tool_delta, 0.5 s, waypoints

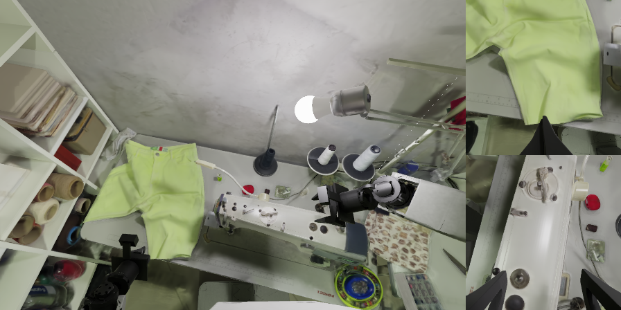R 255 686 202, -58 82 4, 6 0 100, 65. L -288 795 100, 6 76 65, 100 -1 -8, 0. Base. Head 0 60. Camera 990, 0 87 50, 100 0 0

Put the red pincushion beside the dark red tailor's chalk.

R492436468491502510501 L500500500499501500500 B500500500
